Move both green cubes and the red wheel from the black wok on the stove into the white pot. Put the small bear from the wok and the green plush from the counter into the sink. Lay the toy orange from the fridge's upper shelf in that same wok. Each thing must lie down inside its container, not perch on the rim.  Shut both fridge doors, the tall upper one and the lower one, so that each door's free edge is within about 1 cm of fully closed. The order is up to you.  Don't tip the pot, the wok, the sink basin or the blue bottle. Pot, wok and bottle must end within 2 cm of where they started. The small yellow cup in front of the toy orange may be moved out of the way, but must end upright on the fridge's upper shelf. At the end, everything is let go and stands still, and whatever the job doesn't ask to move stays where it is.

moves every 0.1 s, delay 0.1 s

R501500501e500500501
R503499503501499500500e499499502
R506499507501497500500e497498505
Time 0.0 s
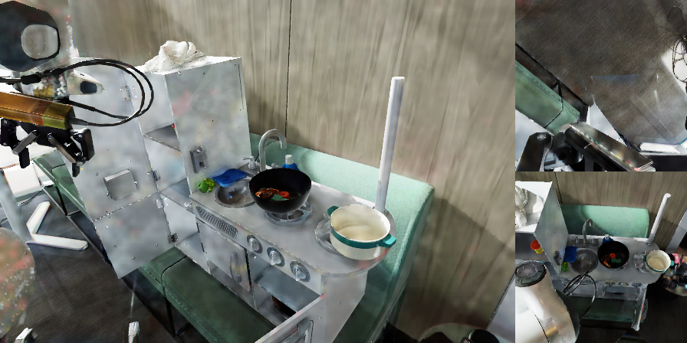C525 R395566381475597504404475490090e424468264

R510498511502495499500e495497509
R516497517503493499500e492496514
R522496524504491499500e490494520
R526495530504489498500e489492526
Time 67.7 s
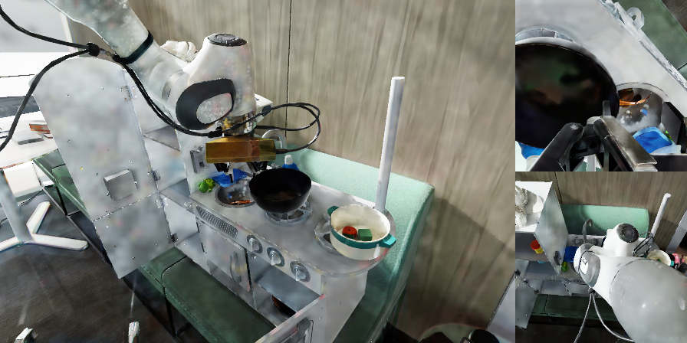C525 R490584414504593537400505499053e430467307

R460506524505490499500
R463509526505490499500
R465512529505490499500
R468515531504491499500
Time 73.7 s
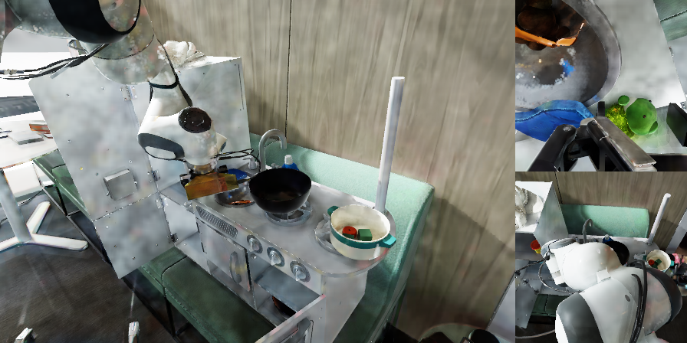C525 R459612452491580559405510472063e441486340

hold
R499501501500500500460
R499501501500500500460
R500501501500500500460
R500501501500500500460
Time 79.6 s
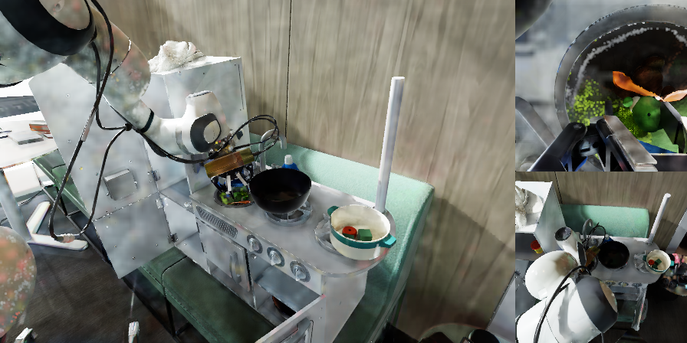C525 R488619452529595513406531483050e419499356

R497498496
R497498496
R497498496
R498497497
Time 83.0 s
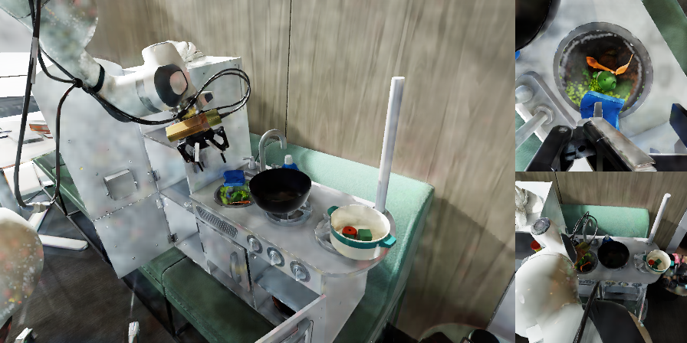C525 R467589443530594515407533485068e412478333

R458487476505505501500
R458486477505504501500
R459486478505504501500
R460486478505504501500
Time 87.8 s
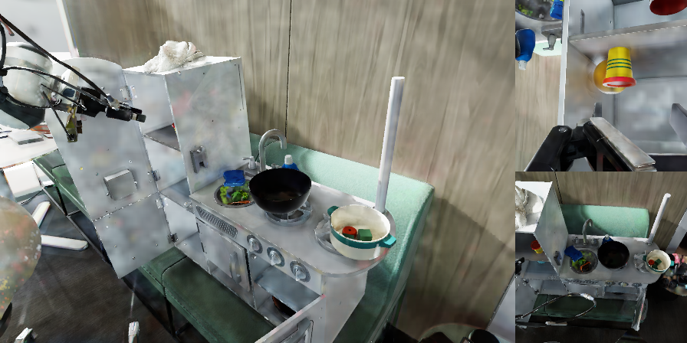C525 R416555461581539545452499588068e393479327

R502499498
R502499498
R502499498
R501499498
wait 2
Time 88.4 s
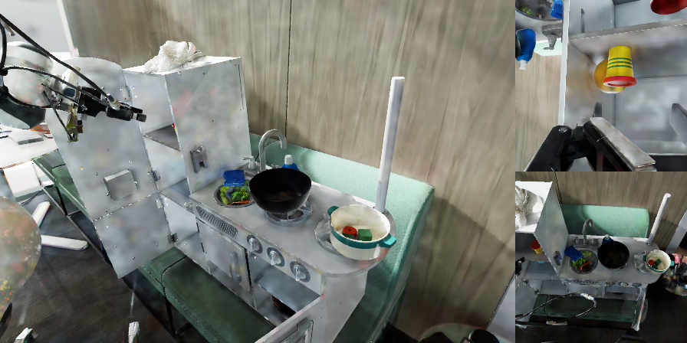C525 R417555462581539544452498588068e393479327

hold
R500501498
R500502498
R500503498
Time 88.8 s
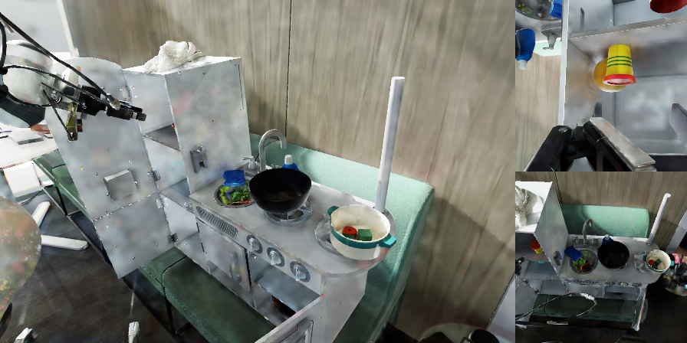C525 R417555462581539545452498588068e393479327

R500502498
hold
hold
hold
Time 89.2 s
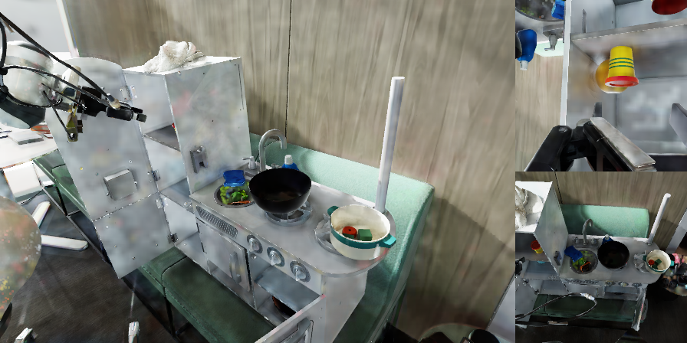C525 R417555461581539544453499588068e393479327

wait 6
R511506508500502500500
R522512514500505500500
R532518521500507501500
R537522527501509501500
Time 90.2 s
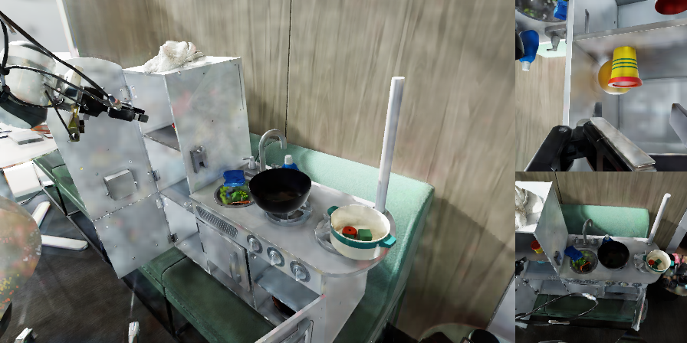C525 R420556461581540542454499589068e394479328

R537523532501507500500
R534522533501505499500
R523517528501503499500
R513510522
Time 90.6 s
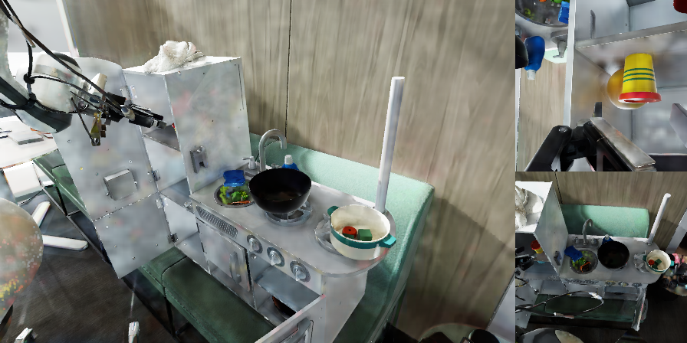C525 R431562465583541537460498592068e394483334

R504504517
R499501514
R499500513
R500501511
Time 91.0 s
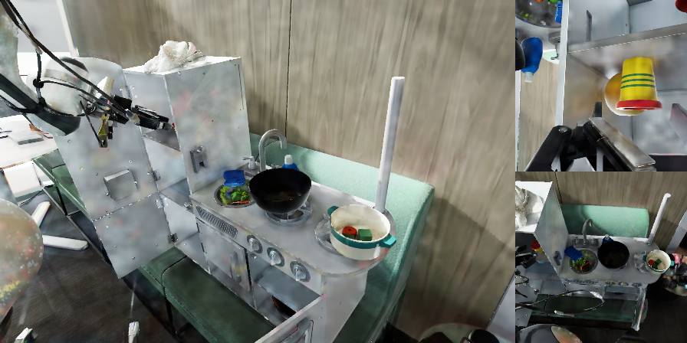C525 R433563468584541537461497592068e393486337

R502502508
R510505508
R515507508
R518507507
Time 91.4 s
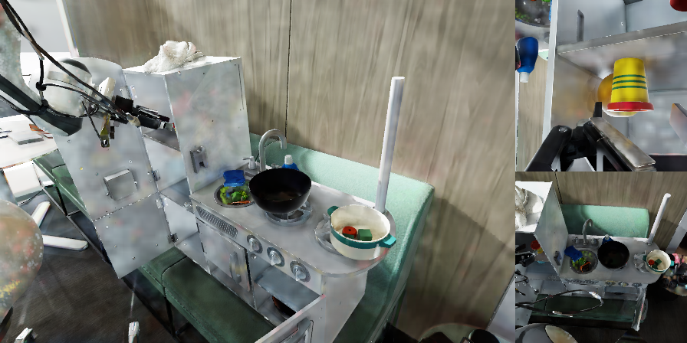C525 R434564471584540536461497592068e392488339

R513505504
R510504503
R507502502
R507502502
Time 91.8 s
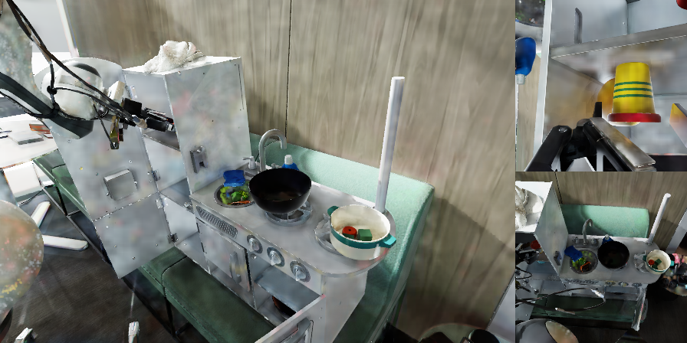C525 R438567473584540536462498592068e393489341

R508502502
R509502502
R509502502
R507502502
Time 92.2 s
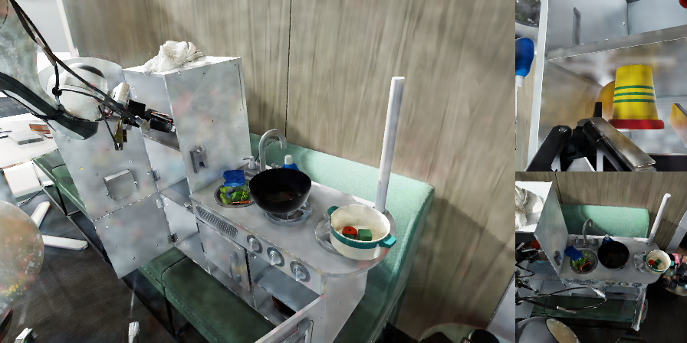C525 R441568474584540536462498592068e393490342

R504501501
hold
hold
R500498498
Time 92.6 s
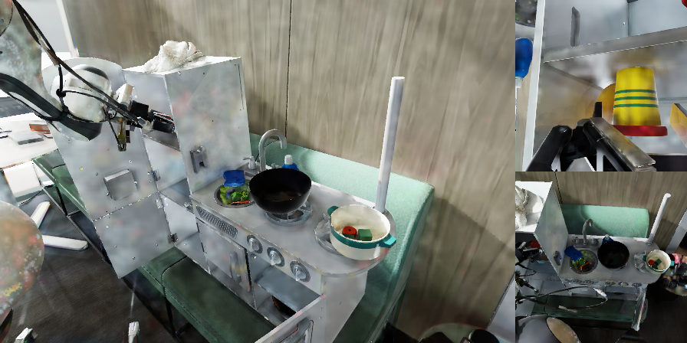C525 R442569475584540536462498592068e393491343

R500498498
R500498498
R500498498500500500460
R500498498500500500460
R500498498500500500460
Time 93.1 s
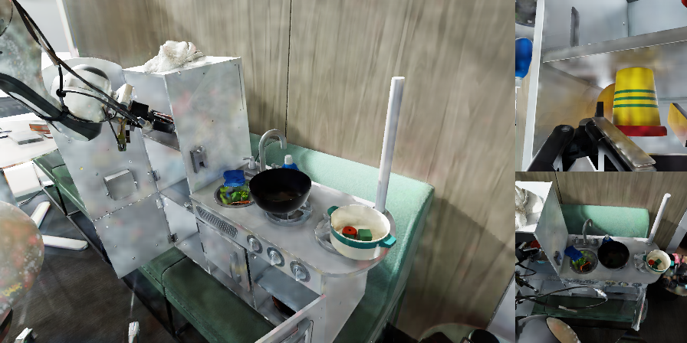C525 R442569475584540536462498592060e393491343

R500498498500500500460
R500498498500500500460
R500498498500500500460
R500498498500500500460
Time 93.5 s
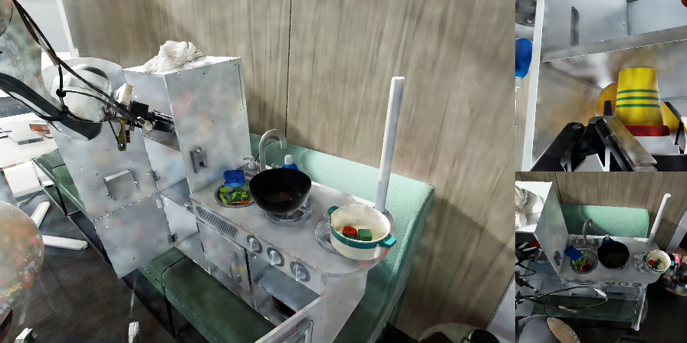C525 R442568475584540536462497592051e393491343

R500499498
R500500498
R500501498
R500501497
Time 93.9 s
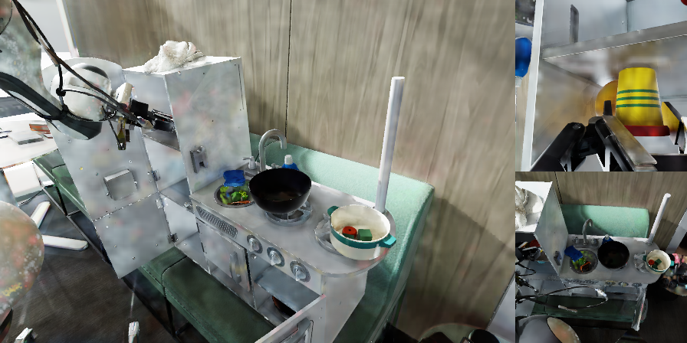C525 R442568475584540536461497592051e394491343

R500501497
R500501498
R500500498
hold
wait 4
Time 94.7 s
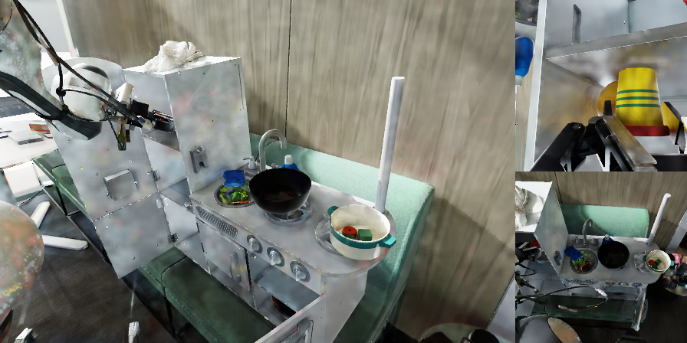C525 R442568474584540536461498592051e394490342

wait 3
R493493506500497499490
R486486512500494499490
R479487523499489499490
R477490531499485500490
R483494529499487500490
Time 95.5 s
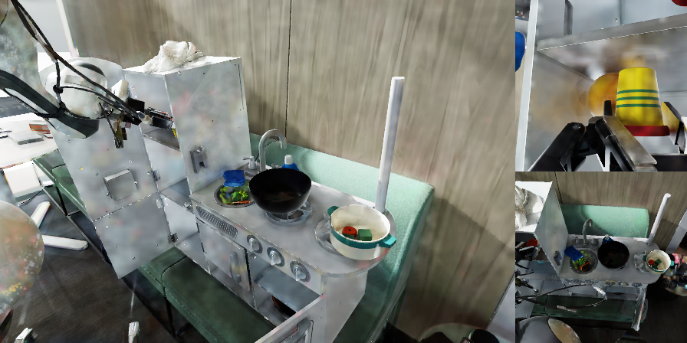C525 R438565477582540541456498590051e394490342

R486498529499487499490
R489500529498488499490
R490501530499488499490
R491501529499490499490
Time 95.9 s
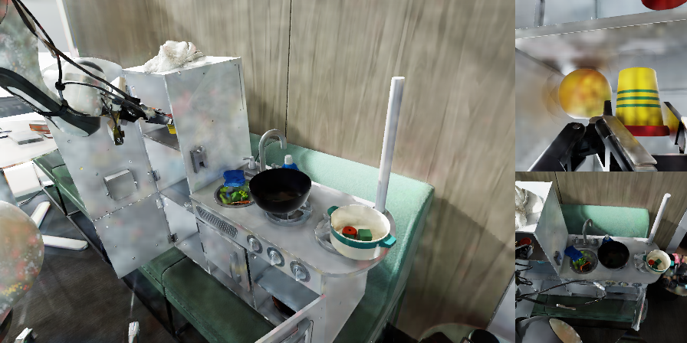C525 R433564482577540550445500584051e394489341

R494502524499493499490
R495505522499495499490
R496508521500496499490
R496511522500496499490
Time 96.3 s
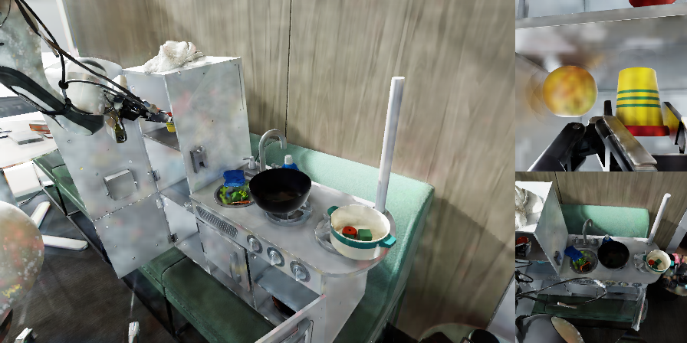C525 R431564485574540554441500580051e395489342

R497512522500496499490
R497512522500497499490
R497511522501497499490
R498508520
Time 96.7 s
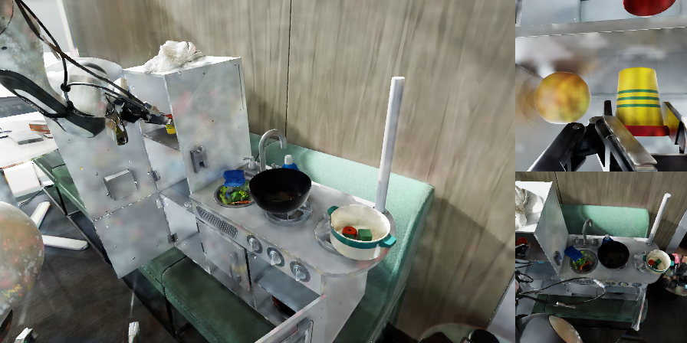C525 R430566486573540555439501579051e394491343

R498506519
R499505517
R500504516
R500504516
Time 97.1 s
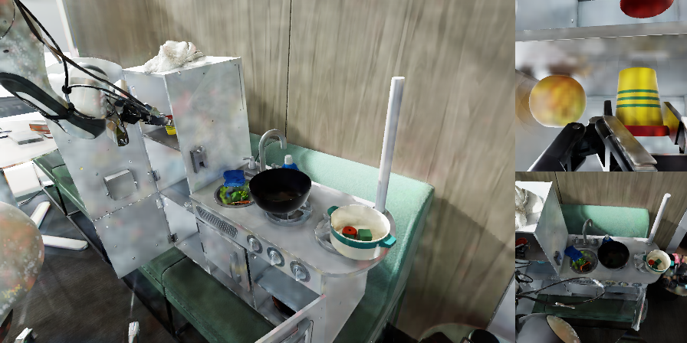C525 R430567487573540556439501579051e394492344

R500504516
R500504514501499500517
R500503510500499500517
R499502506500500500517
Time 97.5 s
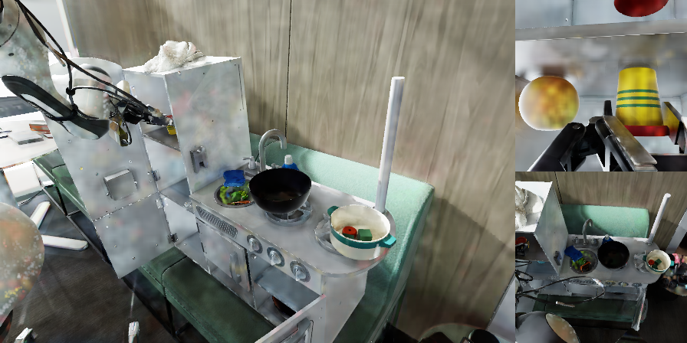C525 R430568490572540557438501578054e394494346

R499500502500500500511
hold
R499499498
R500499497
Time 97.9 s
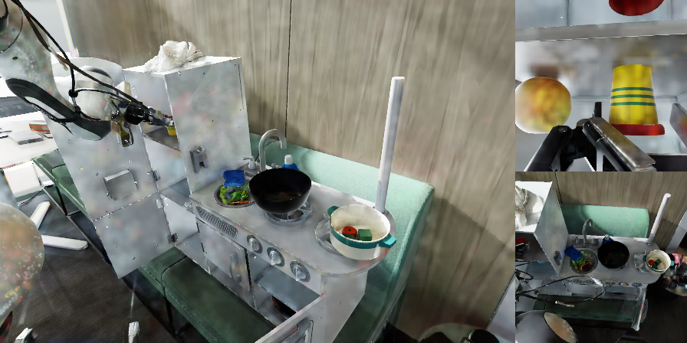C525 R430568492572539558437501578068e394495347

R500500497
R500500496
R500500496
R500500496
R500500496
R500500497
R500499497
R500499497
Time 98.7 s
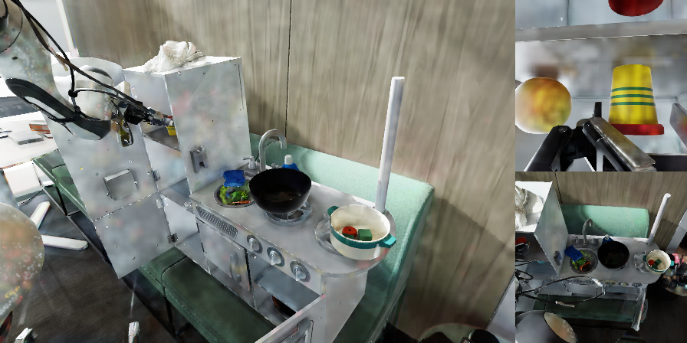C525 R430568492572539557437501578068e394495347

R500499497
R500499497
R501500497
R501500497
R501501497
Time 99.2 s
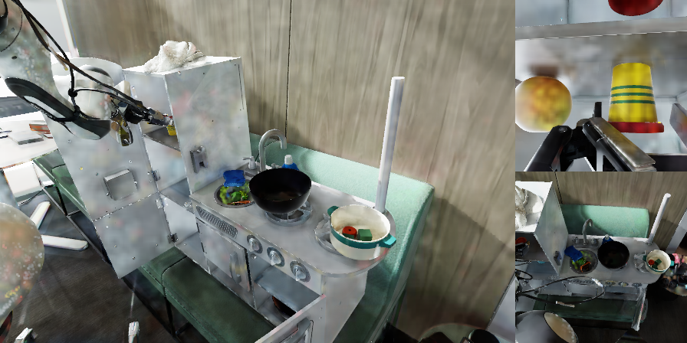C525 R429568492572539557437501578068e394495347

R501500498
hold
hold
hold
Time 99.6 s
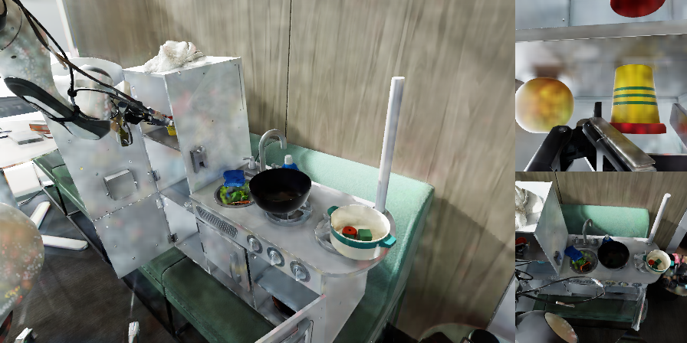C525 R430568491572540557438501578068e393494346

hold
R490494492502503502500
R480489484504505503500
R473483476506508505500
R469481470507510506500
R487484468509512508510
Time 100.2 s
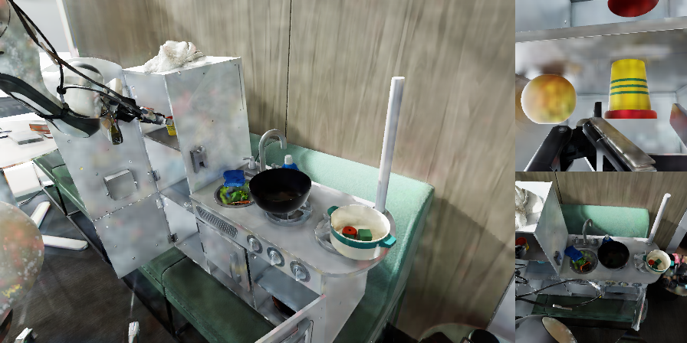C525 R424565488573540555441497580068e392492344

R507489467510513509510
R527494471511514510508
R539497475512516511500
R538498481514518512500
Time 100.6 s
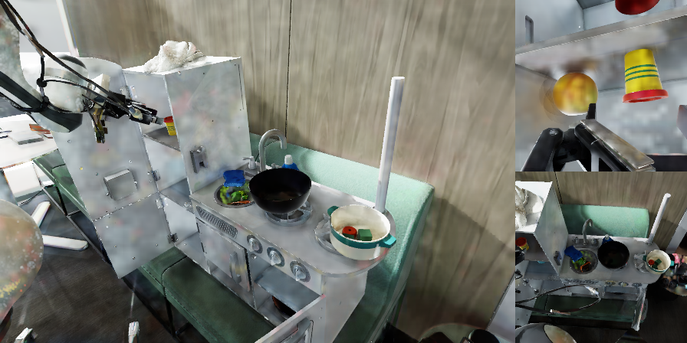C525 R424561479576542550451486586078e392488339

R532499487515519512500
R524499492515519512500
R520499496516520512500
R517498500516520512500
